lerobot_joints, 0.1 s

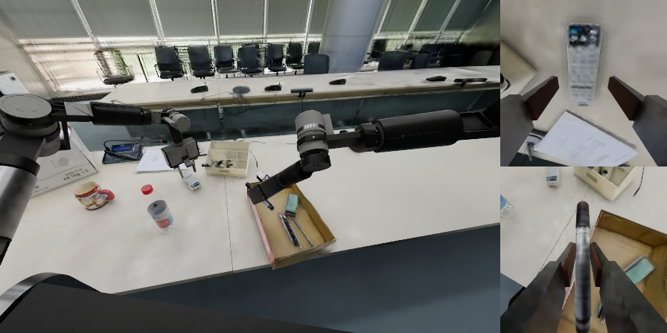R joints 19 96 -12 -88 79 56 59, 526 28 178, 41 40 -82, 69 -72 0, 16. L joints -20 69 39 -71 -120 69 92, 708 384 71, 0 0 -100, -76 65 0, 60. Torso joints 497. Base. Head 7 40. Camera 130 8 627, 76 9 -64, 12 -99 0
{"right_j1.pos": 18.9, "right_j2.pos": 96.3, "right_j3.pos": -11.7, "right_j4.pos": -88.4, "right_j5.pos": 79.3, "right_j6.pos": 55.9, "right_j7.pos": 59.3, "right_grip.pos": 22, "left_j1.pos": -20.1, "left_j2.pos": 69.5, "left_j3.pos": 38.5, "left_j4.pos": -71.4, "left_j5.pos": -119.9, "left_j6.pos": 68.6, "left_j7.pos": 92.0, "left_grip.pos": 82, "t1.pos": 497.0, "forward.pos": 0.0, "left.pos": 0.0, "turn_left.pos": 0.0, "pan.pos": 6.8, "tilt.pos": 40.0}

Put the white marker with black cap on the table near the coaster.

{"right_j1.pos": 18.9, "right_j2.pos": 96.3, "right_j3.pos": -11.7, "right_j4.pos": -88.4, "right_j5.pos": 79.3, "right_j6.pos": 55.9, "right_j7.pos": 59.3, "right_grip.pos": 0, "left_j1.pos": -19.2, "left_j2.pos": 69.5, "left_j3.pos": 38.9, "left_j4.pos": -71.3, "left_j5.pos": -119.5, "left_j6.pos": 67.6, "left_j7.pos": 91.9, "left_grip.pos": 83, "t1.pos": 497.1, "forward.pos": 0.0, "left.pos": 0.0, "turn_left.pos": 0.0, "pan.pos": 6.7, "tilt.pos": 40.0}
